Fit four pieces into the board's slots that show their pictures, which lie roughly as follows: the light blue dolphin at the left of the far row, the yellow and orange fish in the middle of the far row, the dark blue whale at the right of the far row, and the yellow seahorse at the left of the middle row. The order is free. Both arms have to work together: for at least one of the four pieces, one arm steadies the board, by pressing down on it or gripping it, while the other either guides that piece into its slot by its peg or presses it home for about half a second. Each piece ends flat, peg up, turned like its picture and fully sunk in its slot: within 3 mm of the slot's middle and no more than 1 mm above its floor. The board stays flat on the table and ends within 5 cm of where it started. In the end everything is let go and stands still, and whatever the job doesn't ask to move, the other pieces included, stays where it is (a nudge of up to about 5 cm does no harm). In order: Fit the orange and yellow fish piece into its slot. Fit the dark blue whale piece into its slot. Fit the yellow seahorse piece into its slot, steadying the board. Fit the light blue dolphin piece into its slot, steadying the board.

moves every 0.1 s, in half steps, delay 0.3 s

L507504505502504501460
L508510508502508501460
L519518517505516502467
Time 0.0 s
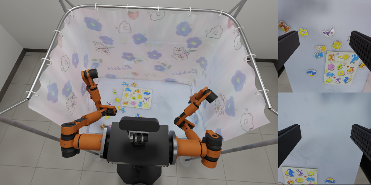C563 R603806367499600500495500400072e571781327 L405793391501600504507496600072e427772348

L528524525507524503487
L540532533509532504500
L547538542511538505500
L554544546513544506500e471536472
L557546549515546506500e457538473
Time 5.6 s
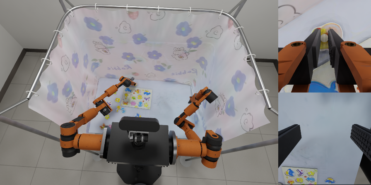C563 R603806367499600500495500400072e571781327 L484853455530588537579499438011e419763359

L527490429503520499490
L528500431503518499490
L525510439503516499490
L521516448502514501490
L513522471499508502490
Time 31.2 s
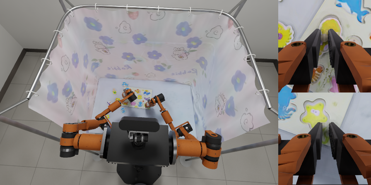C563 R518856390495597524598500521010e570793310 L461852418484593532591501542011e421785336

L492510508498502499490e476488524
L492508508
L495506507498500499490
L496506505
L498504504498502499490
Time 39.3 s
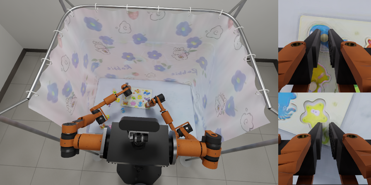C563 R518856390495597525598500521010e570793309 L466856439502592540600499496011e412777349

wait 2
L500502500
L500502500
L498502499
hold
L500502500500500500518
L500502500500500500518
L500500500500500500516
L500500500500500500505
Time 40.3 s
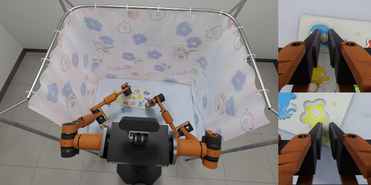C563 R518856390495597525598500521010e571793310 L466856440502592540600499496012e412777349

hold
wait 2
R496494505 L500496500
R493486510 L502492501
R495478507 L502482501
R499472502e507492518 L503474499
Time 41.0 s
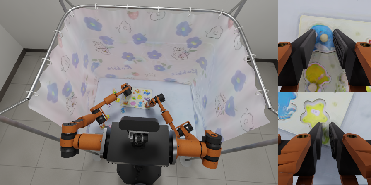C563 R518856390495597525598500521010e571793310 L466856440503592540600499496027e412777349

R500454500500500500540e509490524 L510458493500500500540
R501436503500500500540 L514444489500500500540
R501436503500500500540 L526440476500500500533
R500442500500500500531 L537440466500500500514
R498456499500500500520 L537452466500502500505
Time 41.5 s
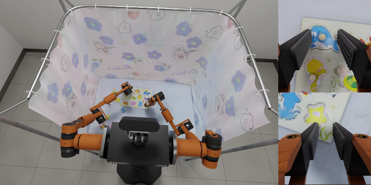C563 R518849389496597524598499521032e572791314 L467849438503592539600499496049e412776349

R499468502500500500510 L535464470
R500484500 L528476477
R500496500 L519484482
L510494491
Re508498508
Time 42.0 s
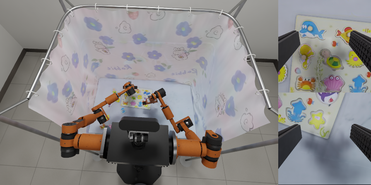C563 R519837390497597524598498520071e571789318 L476836431503592539600498496070e415776349

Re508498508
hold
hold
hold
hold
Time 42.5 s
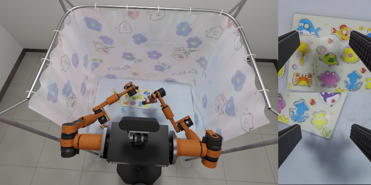C563 R517836389496597524598499521071e571788319 L478834429503592539600498496070e417776349

hold
hold
hold
hold
hold
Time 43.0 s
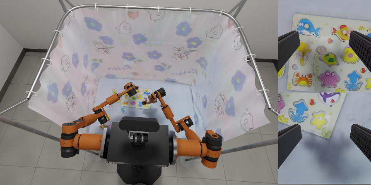C563 R518836390496597524598499521071e571788319 L478834429503592539600499496070e417776349

hold
hold
hold
hold
hold
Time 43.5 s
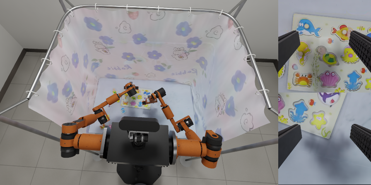C563 R518836390496597524598499521071e571788319 L478834429503592539600499496070e417776349

done
